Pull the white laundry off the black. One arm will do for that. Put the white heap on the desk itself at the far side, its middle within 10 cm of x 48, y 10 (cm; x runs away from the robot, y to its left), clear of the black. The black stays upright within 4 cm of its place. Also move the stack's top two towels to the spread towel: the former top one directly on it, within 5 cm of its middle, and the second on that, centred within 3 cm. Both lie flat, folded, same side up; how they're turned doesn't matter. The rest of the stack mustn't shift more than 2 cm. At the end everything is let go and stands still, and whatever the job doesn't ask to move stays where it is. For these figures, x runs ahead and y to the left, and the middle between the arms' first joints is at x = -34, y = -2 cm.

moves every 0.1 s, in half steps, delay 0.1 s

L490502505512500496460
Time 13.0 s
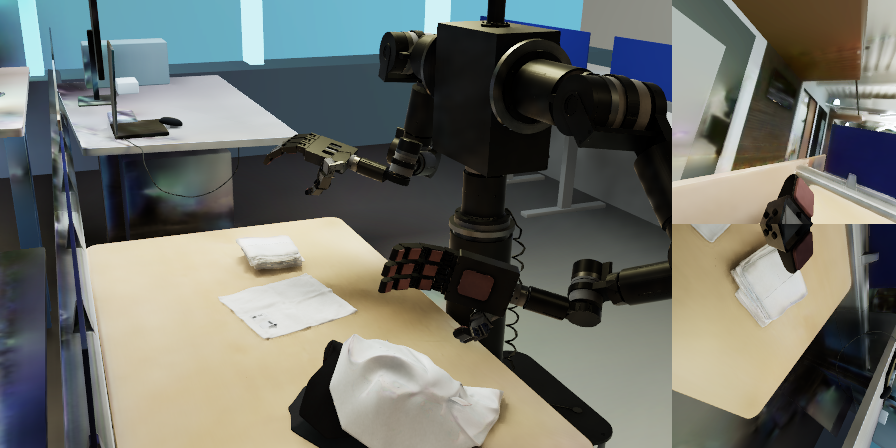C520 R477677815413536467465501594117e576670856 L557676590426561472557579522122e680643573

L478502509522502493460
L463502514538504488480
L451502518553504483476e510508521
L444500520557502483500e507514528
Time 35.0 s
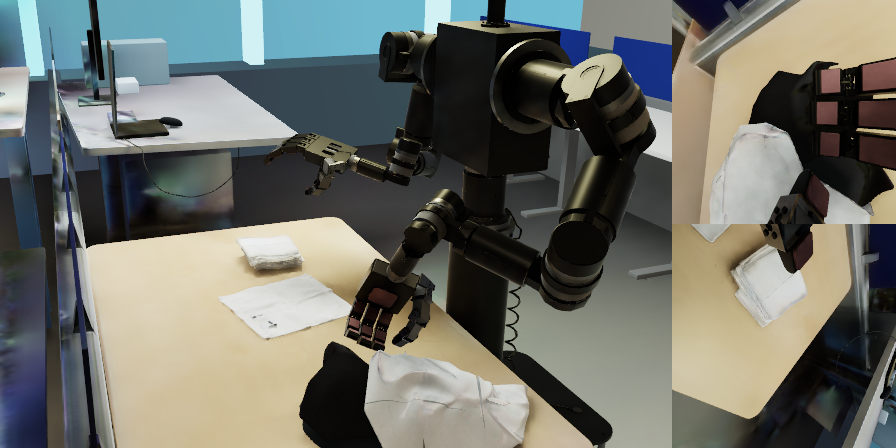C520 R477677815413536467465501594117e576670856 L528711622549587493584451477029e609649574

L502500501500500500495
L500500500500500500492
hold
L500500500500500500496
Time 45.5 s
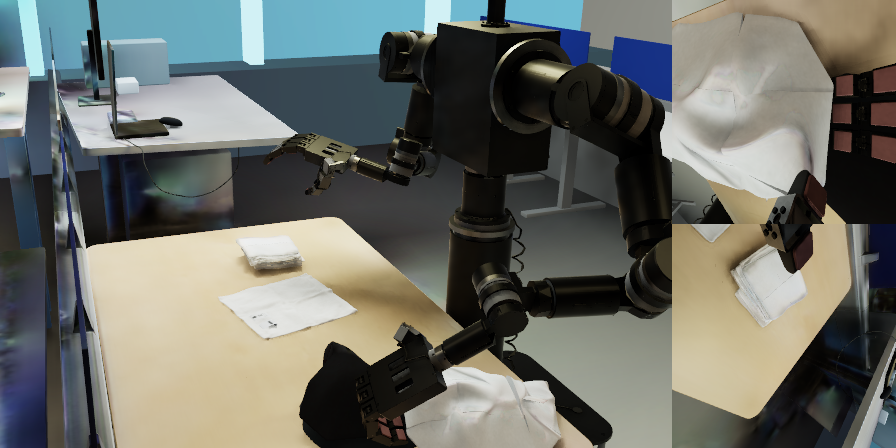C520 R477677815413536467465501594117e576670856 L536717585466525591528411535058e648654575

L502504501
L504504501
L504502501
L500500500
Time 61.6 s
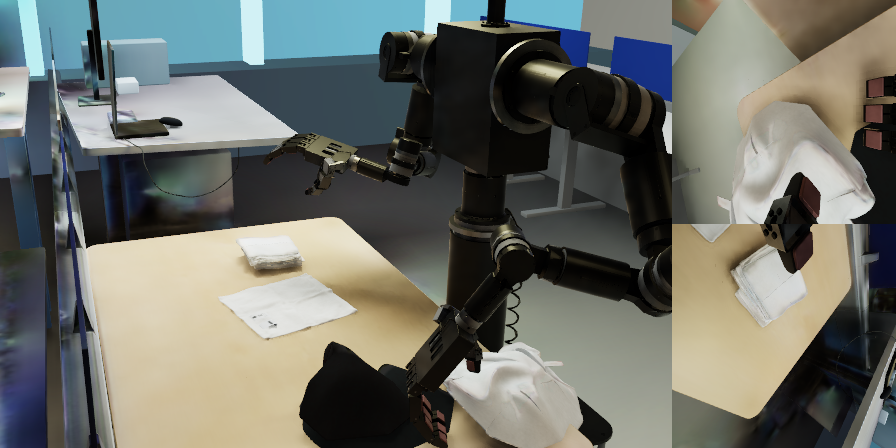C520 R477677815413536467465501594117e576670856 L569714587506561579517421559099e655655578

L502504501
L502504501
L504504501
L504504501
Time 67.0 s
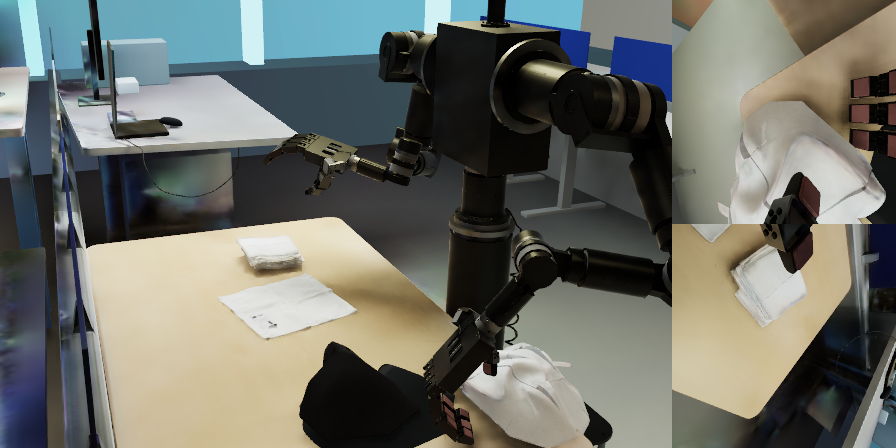C520 R477677815413536467465501594117e576670856 L578717589504560580519421559085e667652579

hold
hold
hold
hold
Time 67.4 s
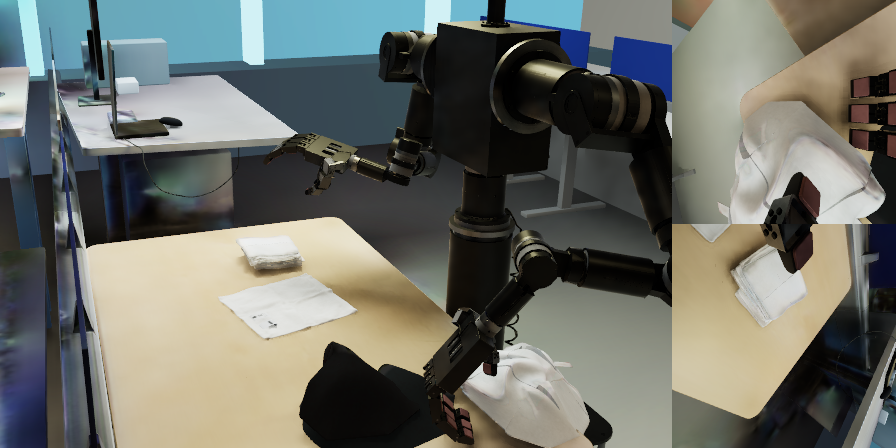C520 R477677815413536467465501594117e576670856 L578717589504560580519421559085e667652579

hold
L500492500
L500484500
L501482498
L501482498
L498490499
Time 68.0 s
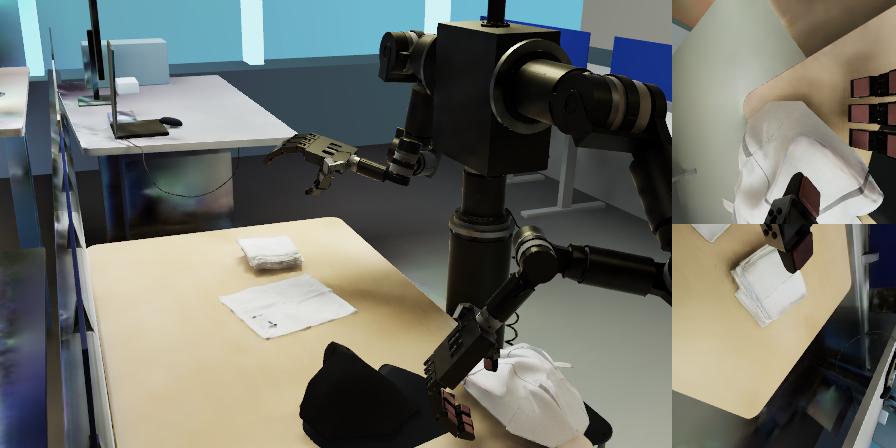C520 R477677815413536467465501594117e576670856 L578714589504560580519421559085e667651578

hold
hold
hold
hold
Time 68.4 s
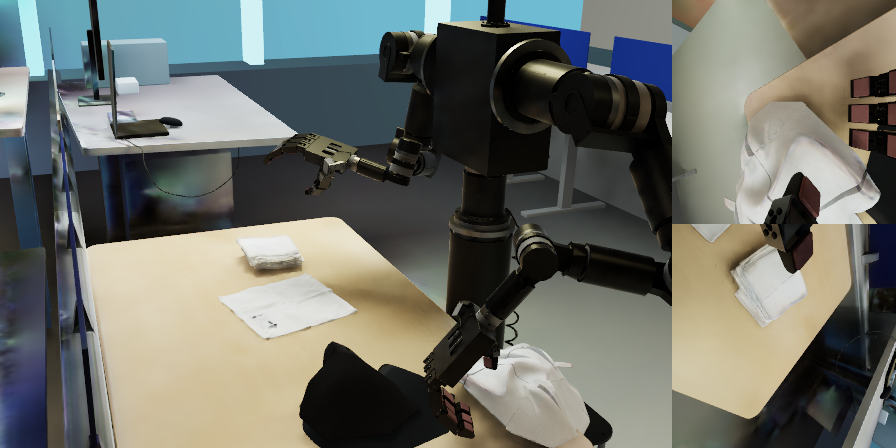C520 R477677815413536467465501594117e576670856 L578713589504560580519421559085e667651578

L500502500500500500506
L500504500499500497506
L502506501
L499504502
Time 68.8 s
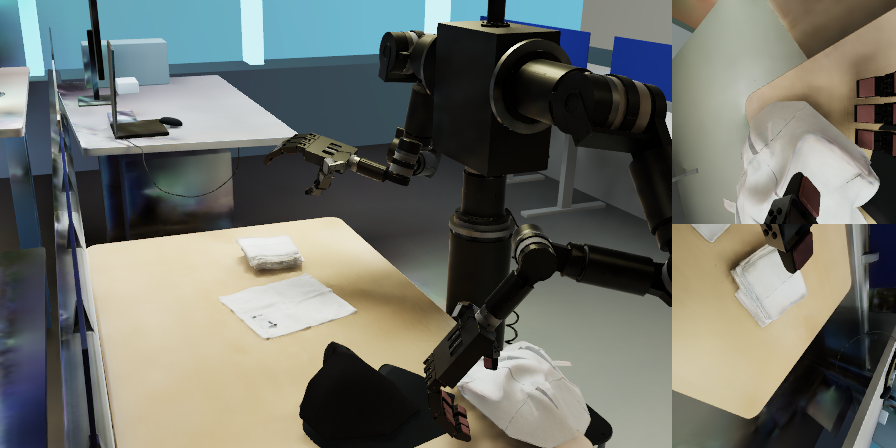C520 R477677815413536467465501594117e576670856 L578714589505561579519421559091e666651578

L499504502501500498500
L500506500
L500506500499500497500
hold
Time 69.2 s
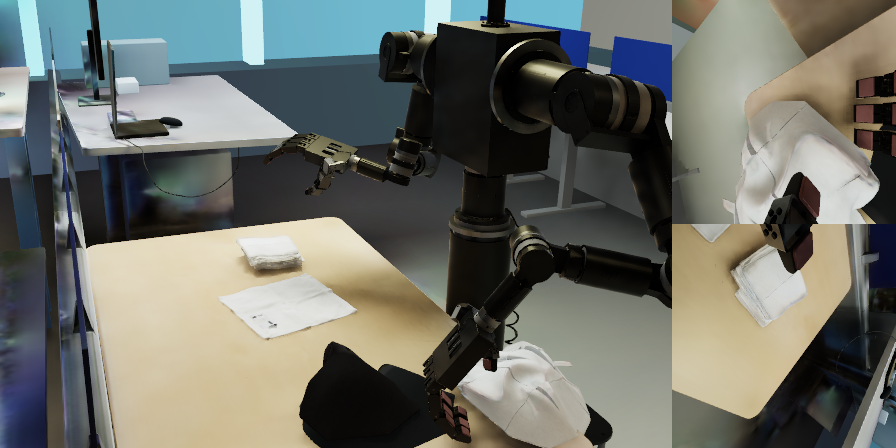C520 R477677815413536467465501594117e576670856 L578715589506561579518421559090e665652578

L497502501
L499504502501500498500
L499504502499500496500
L499504502
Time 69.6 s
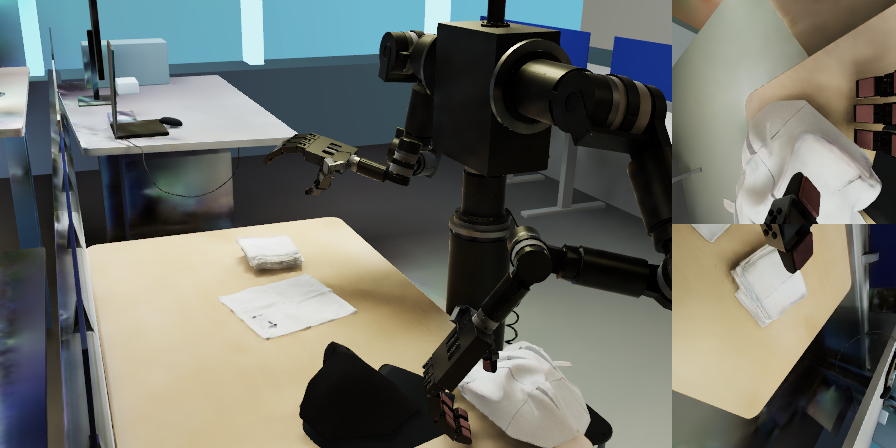C520 R477677815413536467465501594117e576670856 L578715590507561579516421559090e664652578

L497504501501500498500
L499504502499500496500
L497504501
L497504501501500498500
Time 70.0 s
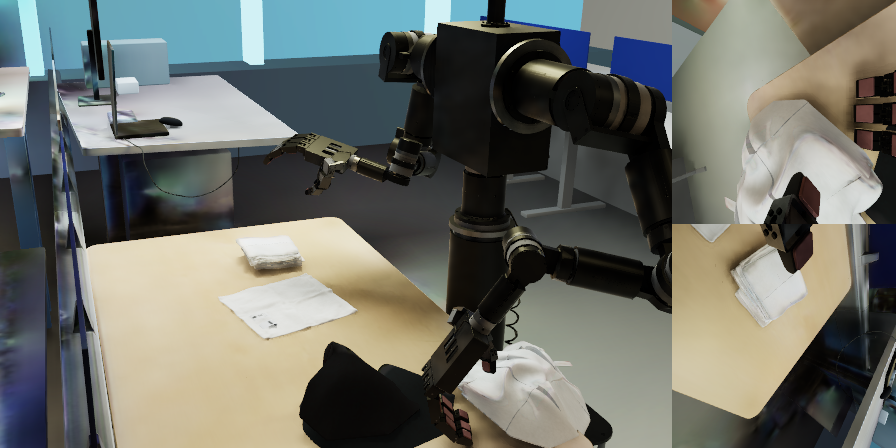C520 R477677815413536467465501594117e576670856 L578716590508561579514421560090e662654579

L499504502499500496500
L499504504
L497504503499500496500
L499504504
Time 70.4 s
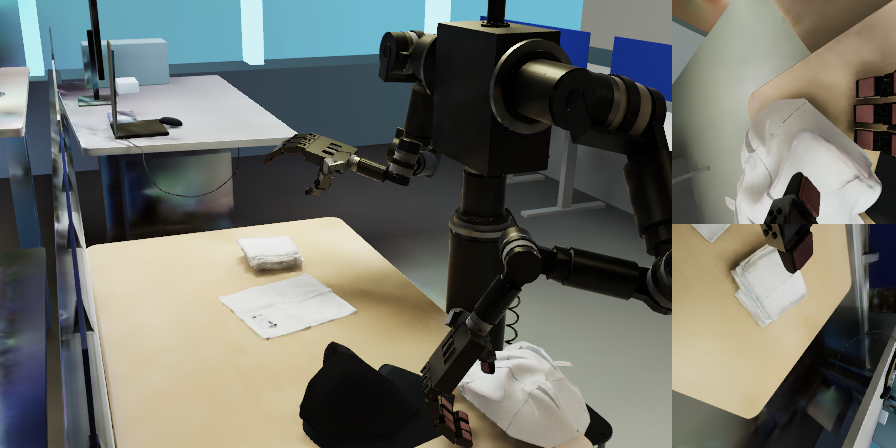C520 R477677815413536467465501594117e576670856 L577717591510561579512421560090e660654579

L497502503501500496500
hold
L499500504499500497500
L501502504
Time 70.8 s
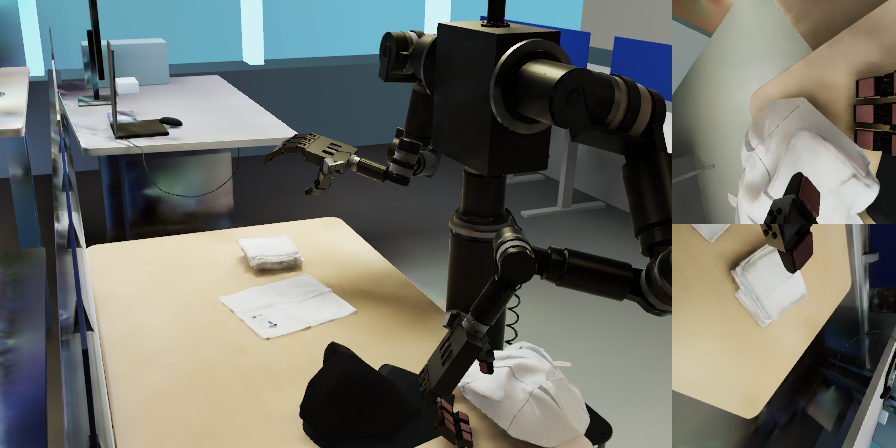C520 R477677815413536467465501594117e576670856 L577718591512560579509420560090e657655579

L499500504499502497500
L501500504
L501500504501500496500
L501500504
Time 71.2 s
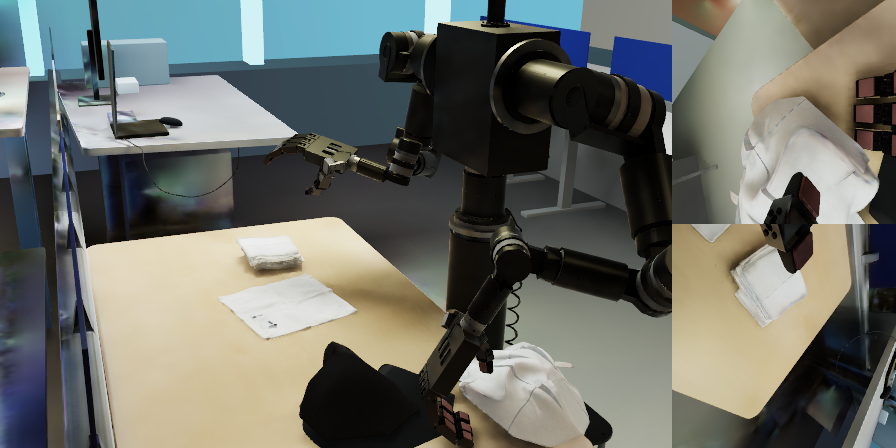C520 R477677815413536467465501594117e576670856 L577718592513561578508421560090e655656580

L499500504499500497500
hold
hold
hold
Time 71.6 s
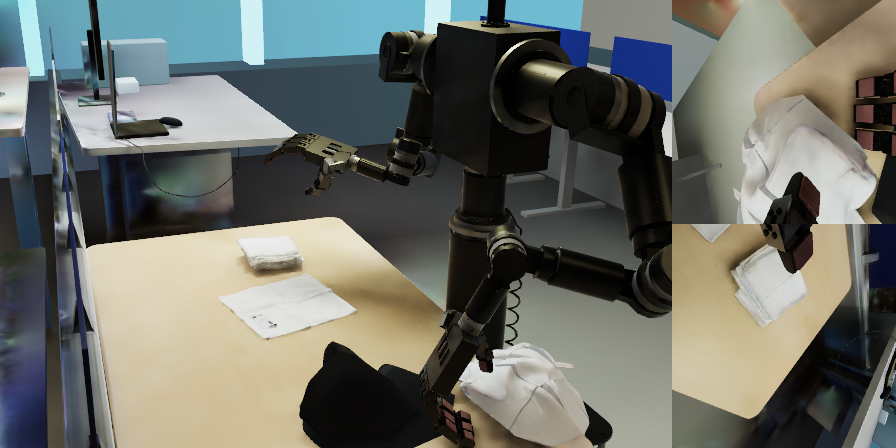C520 R477677815413536467465501594117e576670856 L578718593515560578506420560090e654657580

hold
L499500502
L499500504501500498500
L497500503499500496500
L496500505
L496500505501498496500
hold
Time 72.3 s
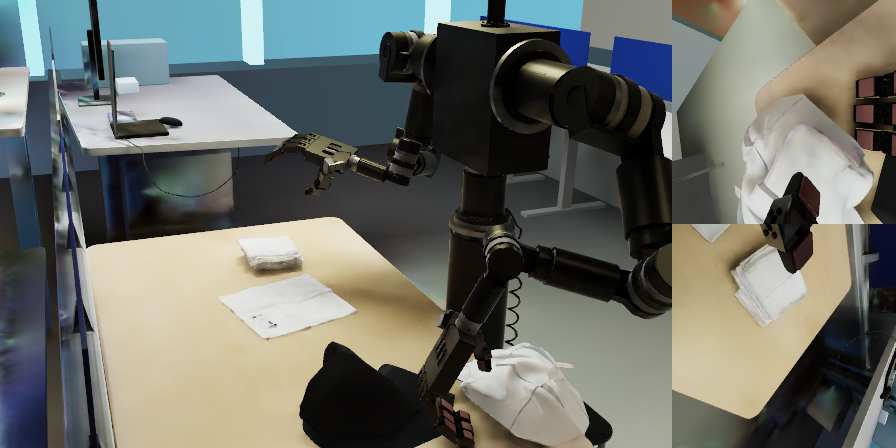C520 R477677815413536467465501594117e576670856 L577718593516560578504420560090e651657580

L500500500
L500500500
hold
hold
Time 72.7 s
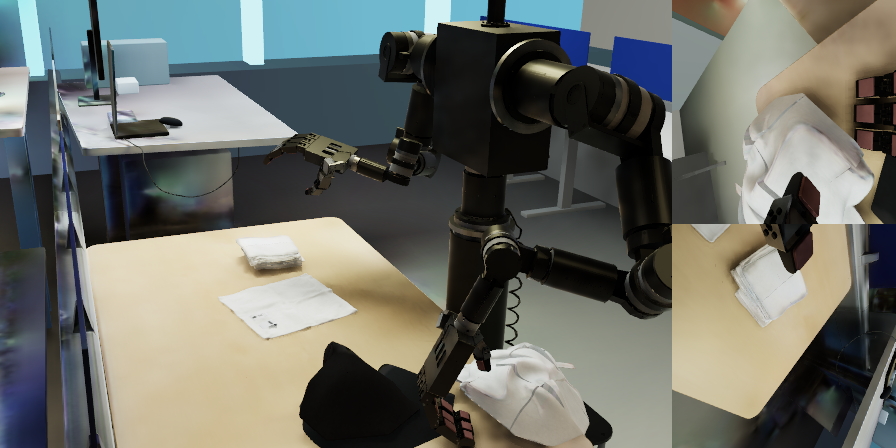C520 R477677815413536467465501594117e576670856 L577718594516559579503420560090e651657580

hold
L504500499501500509495
L511502500502500518495
L518504498500500517500
L517502500500500517500
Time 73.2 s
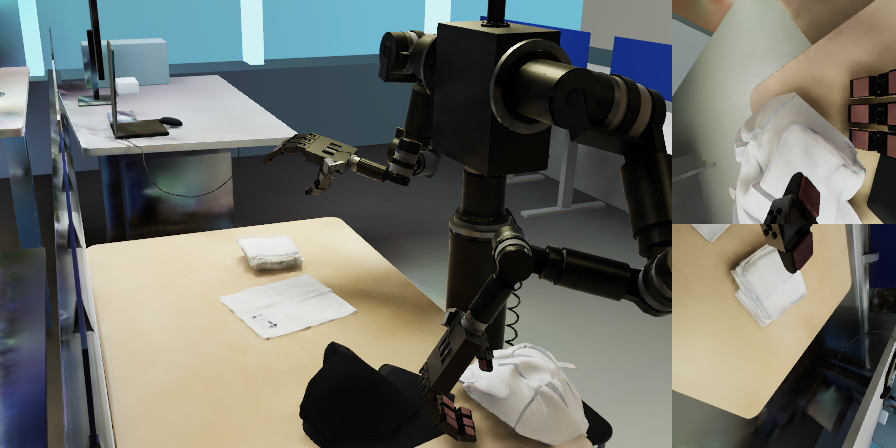C520 R477677815413536467465501594117e576670856 L577718594512560579509420559085e657656580

L511502500500500511500
L507502498
hold
hold
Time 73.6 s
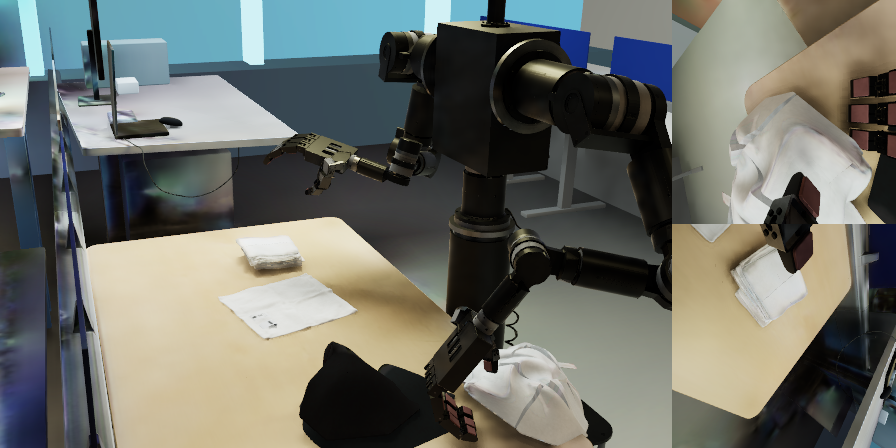C520 R477677815413536467465501594117e576670856 L579718594507561579516421559085e665654581

hold
L486494491
L474486484
L477458481
L486434480
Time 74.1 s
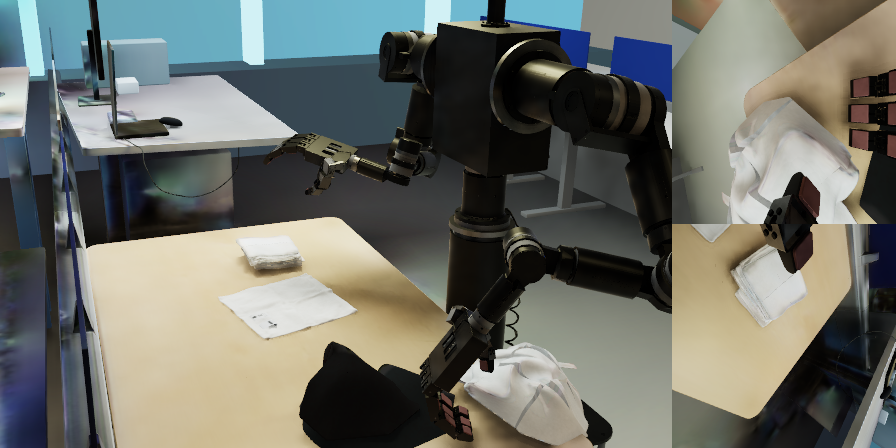C520 R477677815413536467465501594117e576670856 L576715591507560579515421559085e663654579

L499442480499484504500
L511456483497466508500
L524470486495456507500
L528478487493448508500
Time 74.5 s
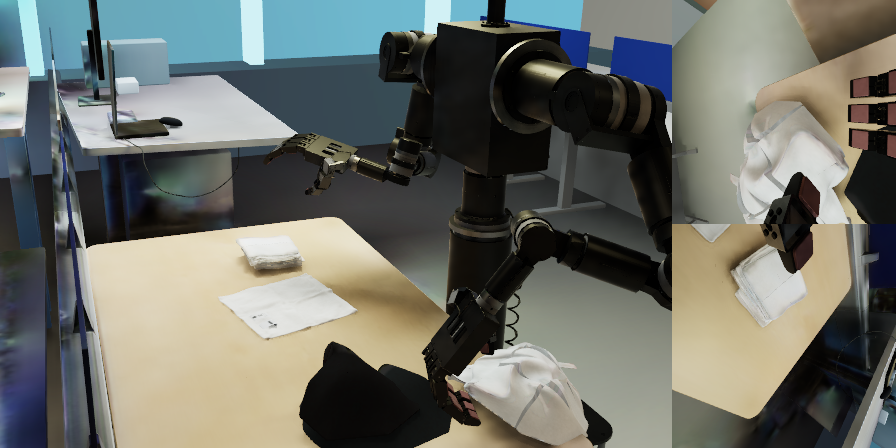C520 R477677815413536467465501594117e576670856 L577703587490561578507422562085e665652578

L528484489493454508500
L526488493495462507500
L519492494498470506500
L512494496499480504500
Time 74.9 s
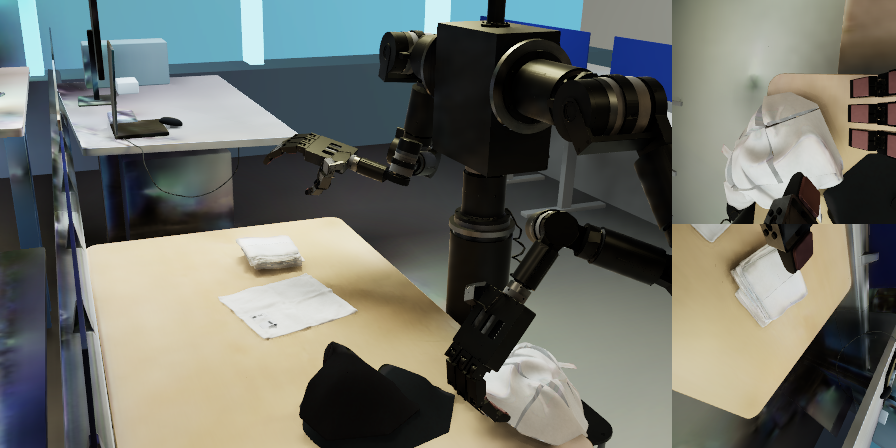C520 R477677815413536467465501594117e576670856 L582700585461563567490424565085e674652586

L507496498499490502500
hold
hold
hold
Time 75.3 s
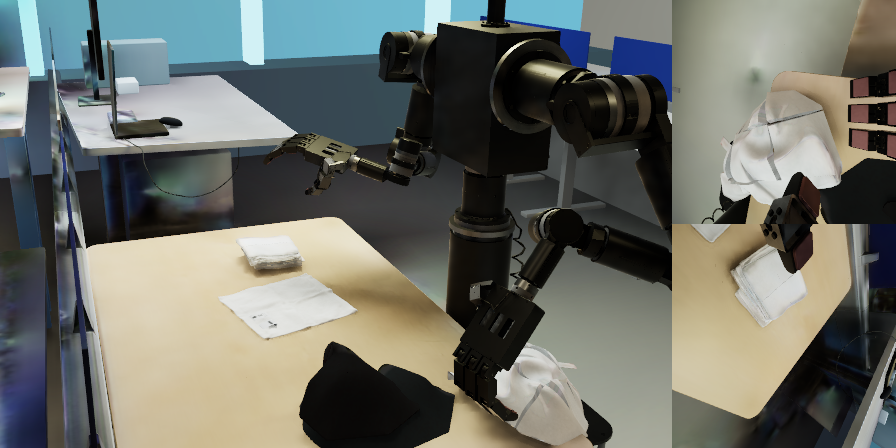C520 R477677815413536467465501594117e576670856 L583699585455562564486424564085e677653589

hold
Le498500499
L501502498500502500500e503498499
L501504496497506501500e508494496
L502506494497508503500e515490495
L504508495497512503500e519486494
L505508493495514502500e522484493
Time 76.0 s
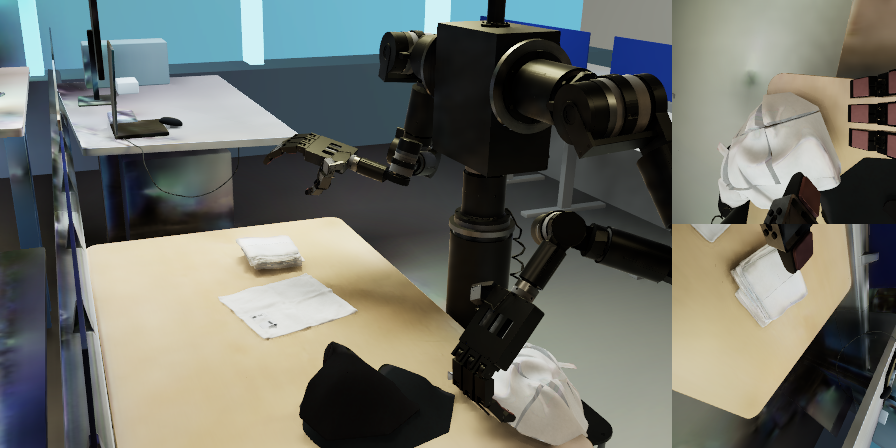C520 R477677815413536467465501594117e576670856 L583700584458563565491425566085e679651589

L505508491494514504500e525480490
L505510491494516504500e531474490
L508512490494520504500e532472488
L508510490493522508500e538466490
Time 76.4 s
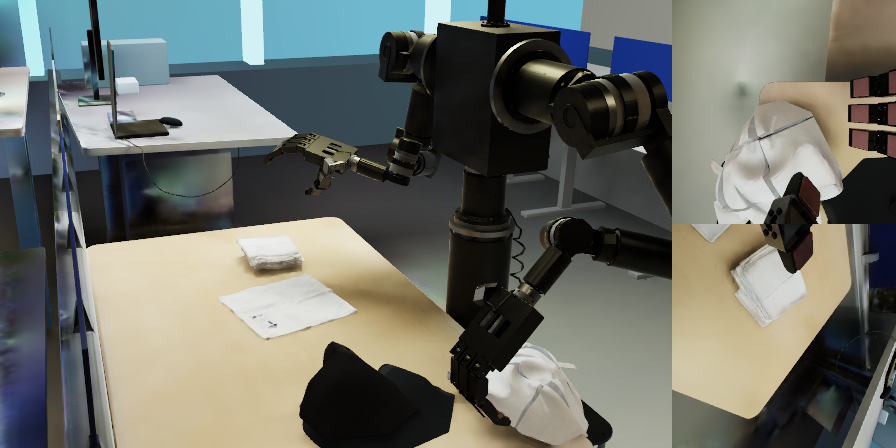C520 R477677815413536467465501594117e576670856 L584701582464564567503428570085e685646587

L510508491493522508500e538462488
L512508491493522508500e537460486
L511506493492522510500e537456486
L513504494492524510500e535454485
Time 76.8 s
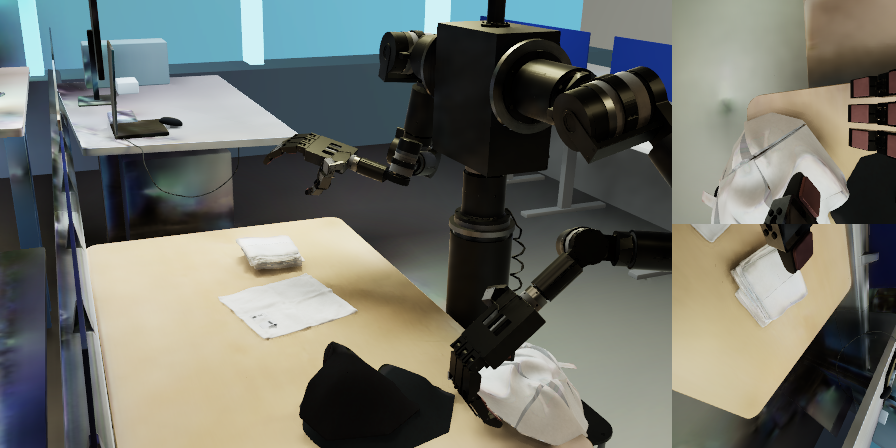C520 R477677815413536467465501594117e576670856 L585703580471566569520434572085e693638584

L513502494491526512500e534450483
L513498494491524512500e532446482
L514496497491524512500e528444481
L513492498491526514500e527442480
